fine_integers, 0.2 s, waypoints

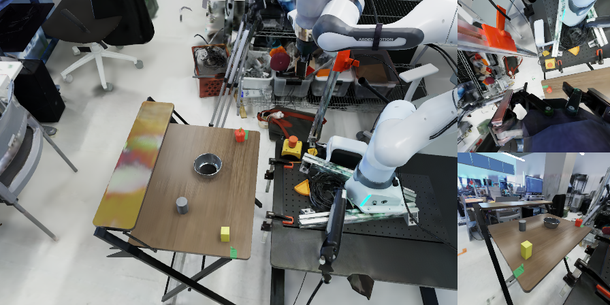R 291 -209 449, -11 -22 -97, 22 94 -24, 88. Camera 403 809 1174, 10 -63 -77, -99 -16 1
29141,-20874,44854,-3638,-30172,3602,8820

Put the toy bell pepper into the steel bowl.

35941,-22061,40271,-910,-30314,2890,8820
